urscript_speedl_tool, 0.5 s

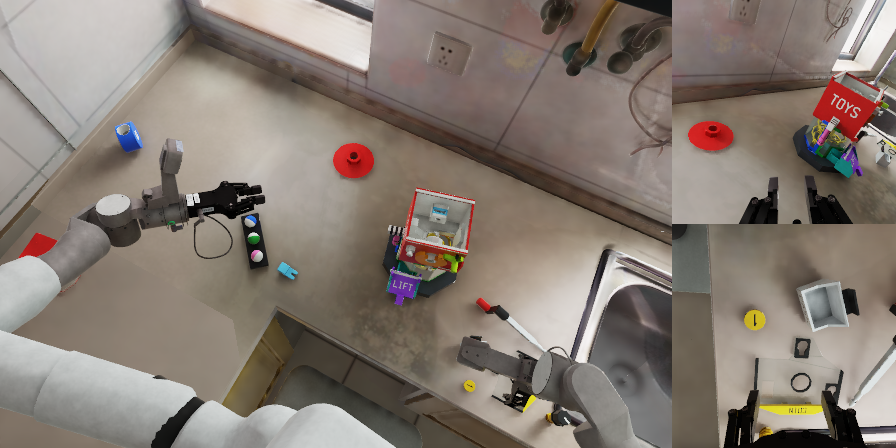R 352 948 82, 6 99 9, 41 -10 91, 59. L -159 816 428, 94 17 28, 32 -35 -88, 24. Camera 1024, 0 91 41, 100 0 0

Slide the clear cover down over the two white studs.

speedl(in_tool([-0.015, -0.024, 0.027, 0.20, -0.09, 0.14]), a=5) # right
rq_move(41) # right
speedl(in_tool([0.000, 0.000, 0.000, 0.00, 0.00, 0.00]), a=5) # left
rq_move(165) # left
